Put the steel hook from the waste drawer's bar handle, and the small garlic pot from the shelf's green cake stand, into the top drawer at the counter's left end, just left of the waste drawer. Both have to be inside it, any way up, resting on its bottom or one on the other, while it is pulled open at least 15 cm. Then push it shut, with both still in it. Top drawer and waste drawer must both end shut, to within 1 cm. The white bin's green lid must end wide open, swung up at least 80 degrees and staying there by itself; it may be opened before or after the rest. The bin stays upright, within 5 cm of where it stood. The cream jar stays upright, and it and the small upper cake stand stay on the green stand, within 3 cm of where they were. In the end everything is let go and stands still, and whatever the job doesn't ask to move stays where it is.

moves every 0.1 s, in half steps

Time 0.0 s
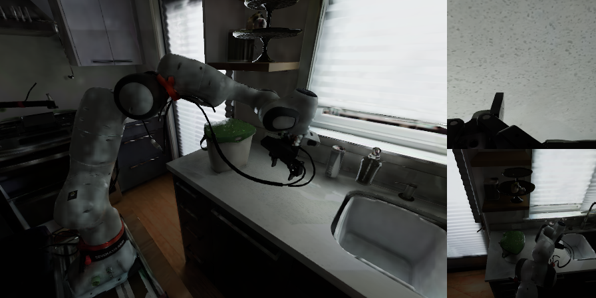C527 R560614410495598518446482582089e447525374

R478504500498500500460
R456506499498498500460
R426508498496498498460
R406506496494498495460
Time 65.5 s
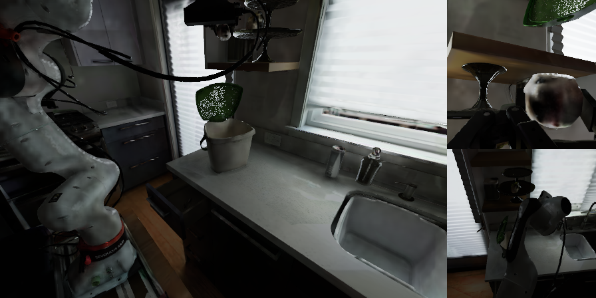C527 R501484440523554581404500527053e385509360

R448518464483502506490
R453512467485502504490
R461508470487502505490
R467506472487502505490
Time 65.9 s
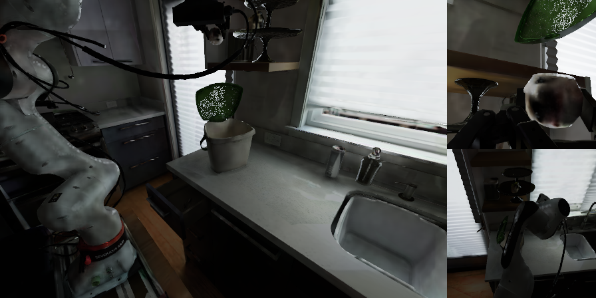C527 R495487437522559578404500527053e380510359

R473502475489502505490
R476500477492502503490
R482498480492502503490
R482498480492504503490
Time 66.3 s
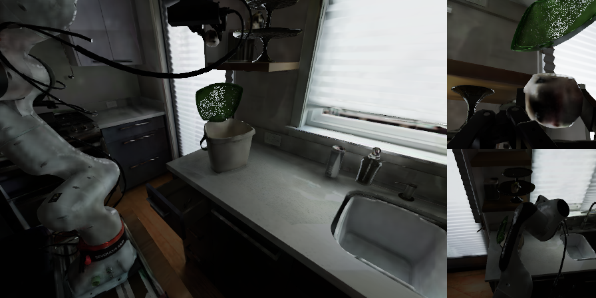C527 R492489435521561576404500527053e378510359

R482496480492504503490
R482496480492502503490
R486492482494502501490
R490490485
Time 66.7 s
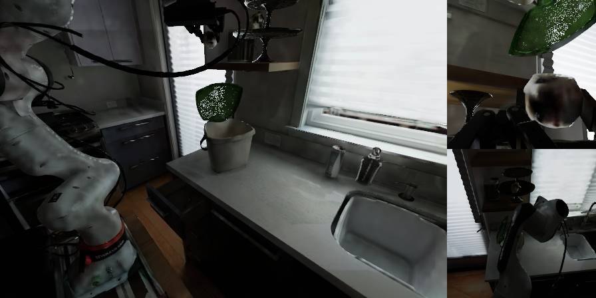C527 R490490434521563575404500527053e377511359

R494490485
R495490487
R497490488
R497488488
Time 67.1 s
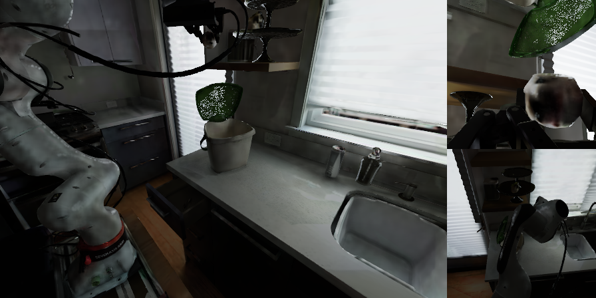C527 R490490433522563575404500528053e376511359

R497488490
R497486494
R498488498
R502492502
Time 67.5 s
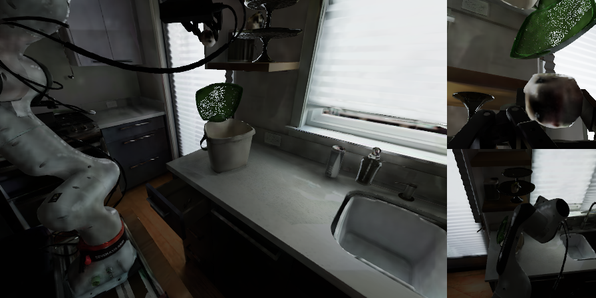C527 R489489432522564574404501529053e376511359

R504496504
R506500505
R506500505
R504500504
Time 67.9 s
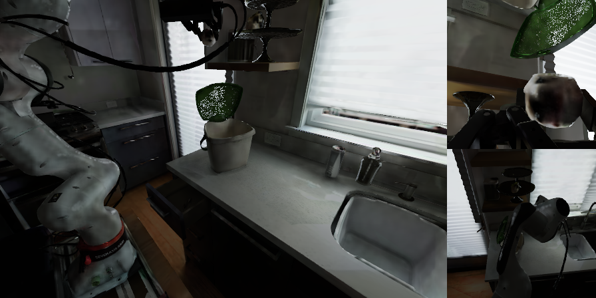C527 R489488432522564573404500529053e376511359

R502500504
hold
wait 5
R500508500500502502490e498500498
R500526500497504508490e497500492
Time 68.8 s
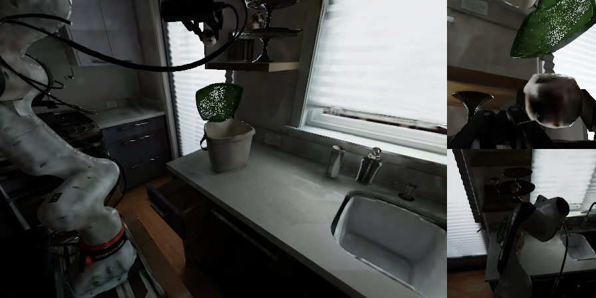C527 R489489432522564573404500528053e377510358

R500554502494506515490e496500481
R497592506491508523490e493502469
R495630512487512529490e493502457
R488664517482514534490e492504445
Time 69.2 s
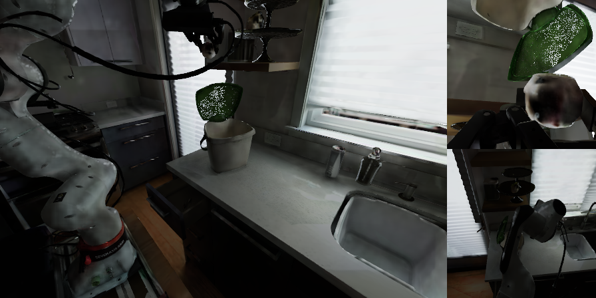C527 R489501433516572568406490532053e378510354

R479692524478516536490e495506435
R465716526472516535490e498508425
R447736526468516533490e503510418
R427750524463514528490e509512413
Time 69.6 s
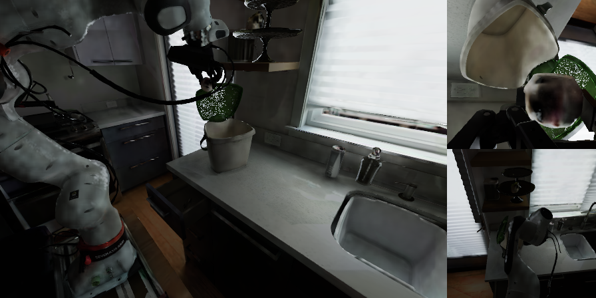C527 R484532437505585553412479542053e381510346

R405758520461510524490e518514407
R386760514458504518490e526516406
R409682504473502509490e514514425
R400678499475498503490e522516426
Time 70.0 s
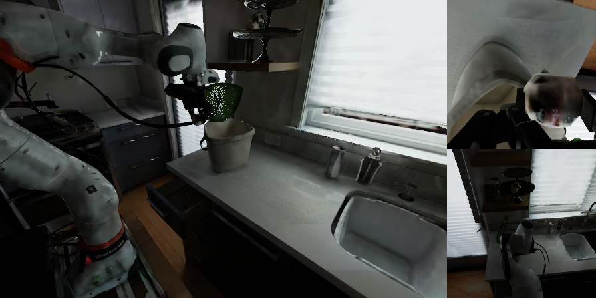C527 R471567441495595532415480548053e387510337

R390680490474494499490e530518427
R369702484470490497490e545520422
R353710480470484495490e556520428
R350700476475480493490e561520434
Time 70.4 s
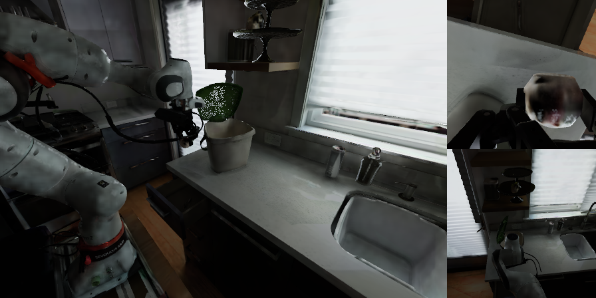C527 R454595440495599512412490546053e395511331

R357676466479478492490e561520442
R369650462485478490490e556520448
R387620462491480493490e549520453
R409592466497484494490e539520456
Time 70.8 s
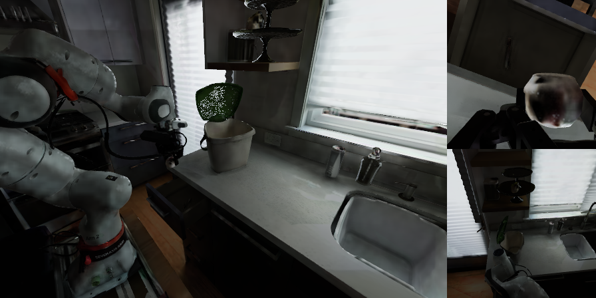C527 R436617436499600498407500537053e403512328

R437562473502488498490e526518461
R462534482506494501490e514516463
R477516487508498501490
R487508491508498501490
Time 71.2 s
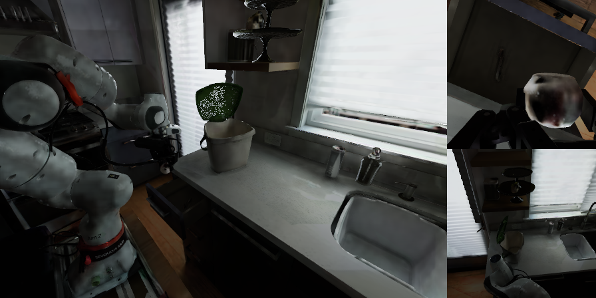C527 R431622434501600497406502534053e406513326

R489506493508500501490
R487508493508500501490
R487508493506500503490
R489508493
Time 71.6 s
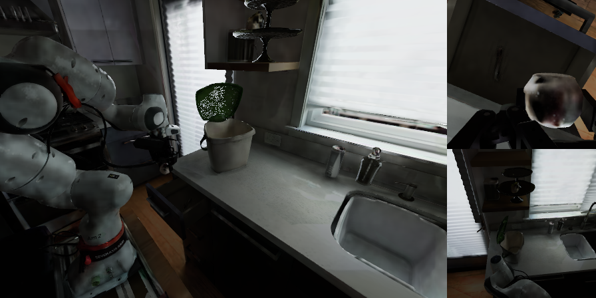C527 R431623433500600499406501534053e406514325

R492504495
R496502500
hold
hold
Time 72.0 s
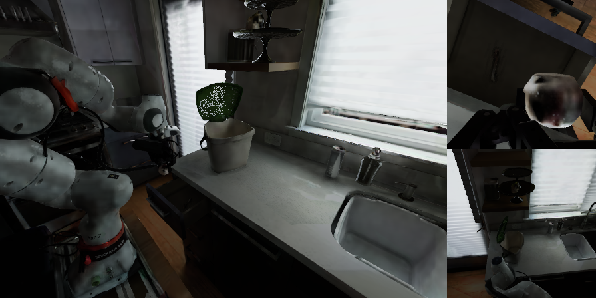C527 R430623432500600500406500534053e406515323

hold
hold
R506528505
R509554509
R511582511
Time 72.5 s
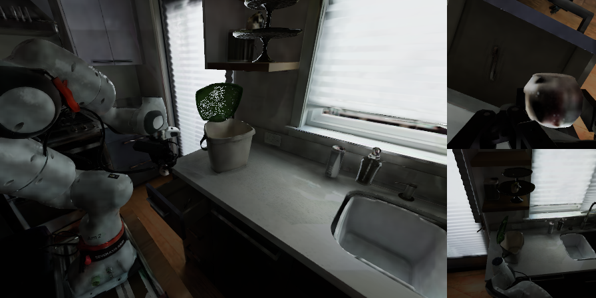C527 R430626433499600502406499534053e407514325

R513600511
R515604512
R515606510
R515608508494498497490
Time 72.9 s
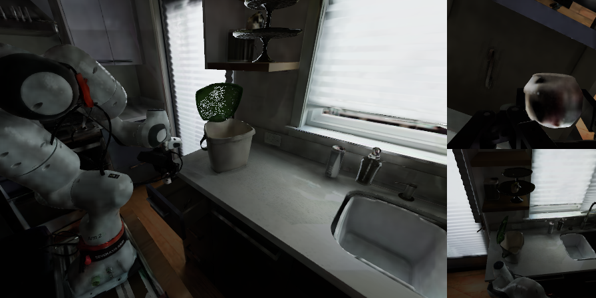C527 R431640435499600502406498535053e408510336

R515606506494496497490
R514608503494496497490
R512608501494496499490
R512598499496496500490
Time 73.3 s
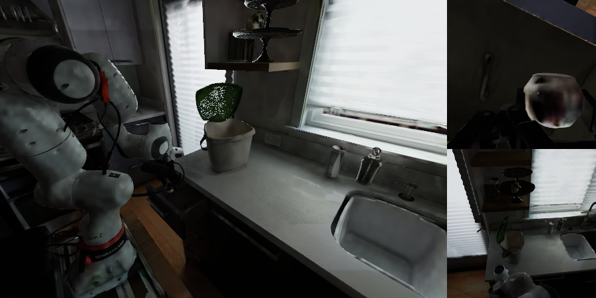C527 R431653435500600502406499534053e410508352

R510590499
R510580499
R508570499
R508550499
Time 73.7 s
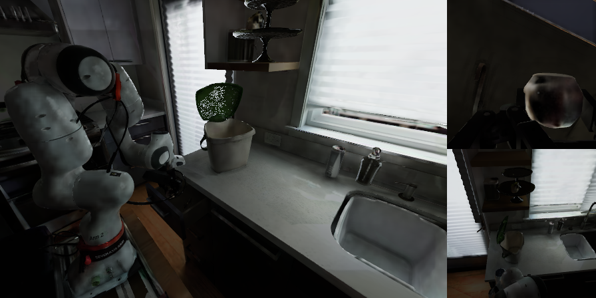C527 R431664435500600502406499534053e410509367

R510544499
R512536501
R512534503
R512530503
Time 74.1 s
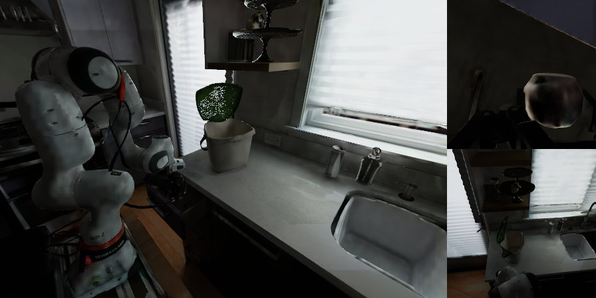C527 R431668435500600502406499534053e409510373

R512530503
R512530503
R510530505
R508528505
